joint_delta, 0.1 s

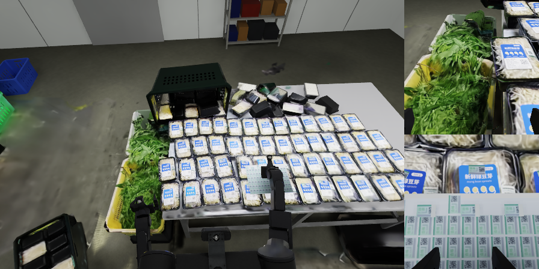R joints -26 21 -5 -76 -19 10 66, 558 -368 162, 62 0 -79, 1 -100 1, 43. L joints -11 -15 16 110 19 -2 -33, 397 363 190, 93 12 -34, 13 -99 1, 99. Camera -55 36 1335, 62 -1 -79, -3 -100 -2

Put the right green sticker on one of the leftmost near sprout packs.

R420523517626490533527499 L484474532502526491499500
